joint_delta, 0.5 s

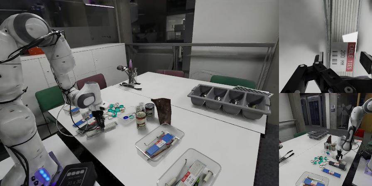R joints 8 13 3 -157 1 170 25, 380 73 26, -1 0 -100, 25 97 0, 69. Camera 27 -674 627, 65 64 -41, 68 -73 -7

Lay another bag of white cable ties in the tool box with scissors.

R508495495493497506505456
